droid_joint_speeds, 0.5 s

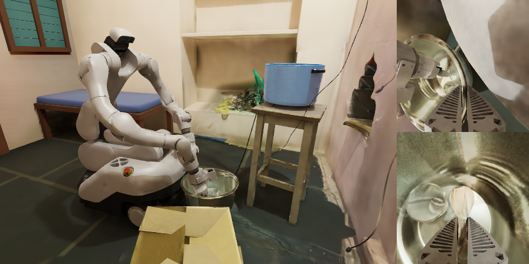R joints -16 -25 -61 -70 42 -53 -4, 535 -96 139, 31 16 -94, 61 -79 7, 23. L joints 42 37 51 -116 63 16 -64, 417 8 256, 36 -28 -89, -68 58 -46, 11. Camera 790 -981 899, -32 88 -34, 94 34 0

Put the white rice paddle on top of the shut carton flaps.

[0.05, -0.38, 0.07, -0.72, 0.10, -0.31, 0.07, 0.86, 0.00, 0.00, 0.00, 0.00, 0.00, 0.00, 0.00, 1.00]
